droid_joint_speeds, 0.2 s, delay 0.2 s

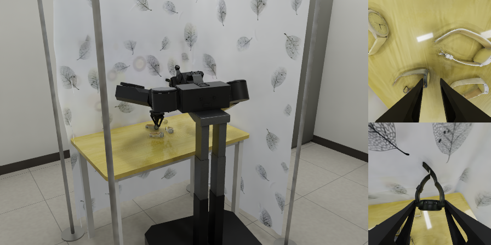R joints -64 16 55 -94 -28 -50 72, 718 -75 278, 88 8 -48, 8 -100 -1, 57. L joints 83 -20 -106 66 80 -33 -67, 624 87 39, -1 -1 -100, -99 -14 1, 35. Torso joints 120. Base. Camera -1331 666 794, 87 -34 -34, -37 -93 0

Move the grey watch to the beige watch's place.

[0.00, 0.00, 0.00, 0.00, 0.00, 0.00, 0.00, 0.63, 0.06, -0.03, 0.02, 0.04, 0.03, 0.00, -0.03, 0.64, 0.000, 0.000, 0.000, 0.00]
